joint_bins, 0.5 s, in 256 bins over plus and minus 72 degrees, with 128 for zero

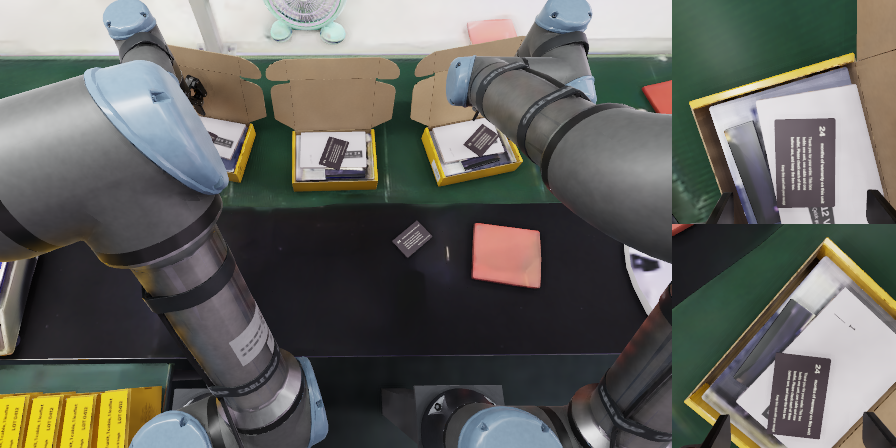R joints -91 -123 -96 -52 90 214, 630 -360 114, -1 1 -100, 58 82 0, 88. L joints -68 -124 -96 -50 90 -40, 642 337 98, 0 0 -100, 88 -47 0, 88. Camera 105 10 903, 35 -1 -94, -1 -100 1

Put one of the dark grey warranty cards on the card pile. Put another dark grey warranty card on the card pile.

128 128 128 127 128 128 255 128 128 128 128 128 128 255
